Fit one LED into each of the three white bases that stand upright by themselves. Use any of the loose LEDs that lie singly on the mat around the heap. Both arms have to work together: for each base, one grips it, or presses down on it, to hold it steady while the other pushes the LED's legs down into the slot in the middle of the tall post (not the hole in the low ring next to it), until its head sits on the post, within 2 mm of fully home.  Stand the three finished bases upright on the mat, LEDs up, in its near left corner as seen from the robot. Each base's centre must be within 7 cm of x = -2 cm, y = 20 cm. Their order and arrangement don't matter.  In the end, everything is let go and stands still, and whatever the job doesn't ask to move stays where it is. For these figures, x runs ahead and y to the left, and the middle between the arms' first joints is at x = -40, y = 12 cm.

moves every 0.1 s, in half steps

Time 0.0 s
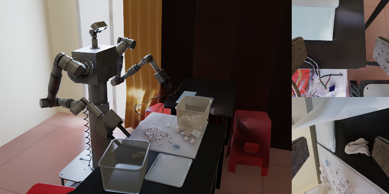C520 R471683583571564471440577522078e356659668 L550680795554582481467499406078e445673840

R506500504497496503495 L499500492502502499495
R517498506493492505495 L501496480504506499495
R530500512482484509490e473520433 L498498460508514499490
R539500518473476514490e470526409 L497498446512520498490
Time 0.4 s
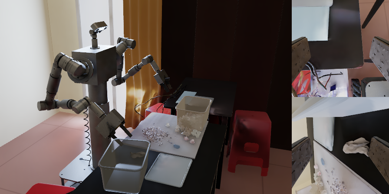C520 R475684585569566471434574510068e354662661 L549681790552584481461504408068e449674840

R545500524464462524490 L494498427521530499490
R551502524457454529490 L494500415525538499490
R559500527450444531490 L493498400532552499494
R559500527447438537490 L491498397536562499500
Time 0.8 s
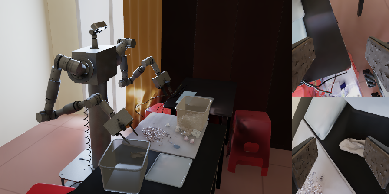C520 R485685591563573473424552461054e359670638 L546684772544588484433521429058e468675836

R558498525446434537490 L493496396536566499500
R558498525447432535490 L494498398535568502500
R555498522451430535490 L495498400533572503500
R551498522454428536491 L493496402531572503500
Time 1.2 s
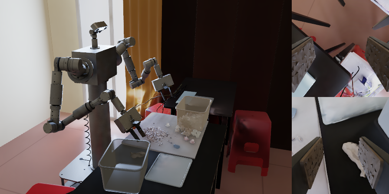C520 R495687596554580475449508414041e377674610 L544686752533594488407531480058e492672826

R550498524453426535495 L492496405529574504500
R551498522455424534500 L493496400527576505500
R551498522459422534500 L493496400525576505500
R551498522461422534500 L492496403524578506500
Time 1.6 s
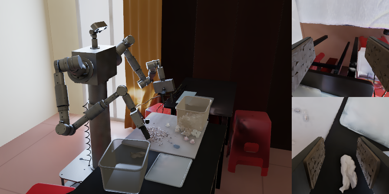C520 R505688602545587478508472404038e398669589 L542687733522597493412523541058e510664812

R550498520462420531500 L491496401520578508500
R548500521464420530500 L491496401516576509500
R549500522467418532500 L489498395514576510500
R547498523471420530500 L489498395512574510500
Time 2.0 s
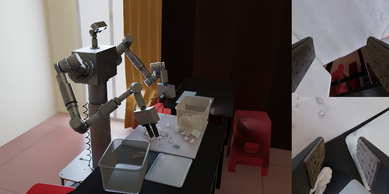C520 R514689607536591481569460439038e417659578 L540689714510599497448508585058e521653796

R551500522474418529500 L487498390510570509500
R551502524474416529500 L486500388508568510500
R554500525478416527500 L486504392505558509500
R555500527481416529500 L486506399503548507500
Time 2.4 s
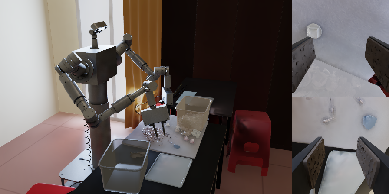C520 R523691612525596484597475502038e434648575 L537692693501600501492499600058e524641779

R557504526484416525500 L489518425500530504500
R560506529486416525500 L492528443498514501500
R560508529489424521500 L494526468500506500500
R559510532492432518500 L495520487
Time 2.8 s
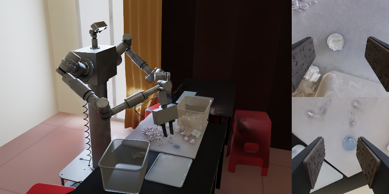C520 R533693616517598487583493555038e448640578 L536698684499600502502498600058e522638771

R547522523494454513500e542494544 L497506493
R537530518496470508500e527508543 L497496493
R519528512500486504500 L499494492
R508522505 L500496494
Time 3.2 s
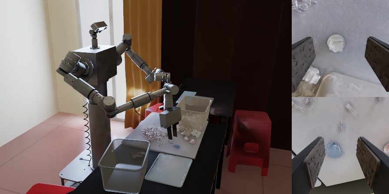C520 R540699620512599489567500574038e454640585 L536699684499600502502498600058e522638770

R504512500 L500494494
R504502499e496508506 L499496496
R504498499e498506505
hold
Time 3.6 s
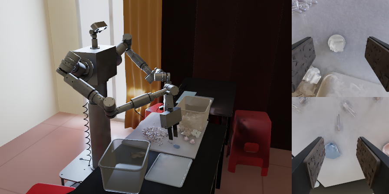C520 R540700620513599489567500574038e453641586 L536699683499600502503499600058e521638770

hold
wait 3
R499508498496496495495 L497508497500500500495
R499516498492494490495 L494516496500502500495
R499528496489492487490 L492526495500502500490
